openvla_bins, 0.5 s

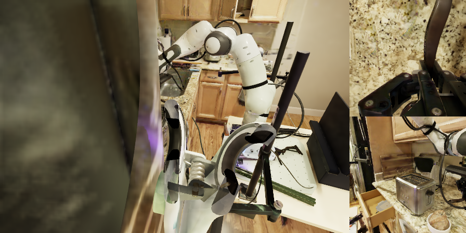R -142 -138 1281, 1 82 57, -52 49 -70, 13. Camera 759, 0 -82 -57

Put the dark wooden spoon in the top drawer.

211 122 103 132 72 50 0
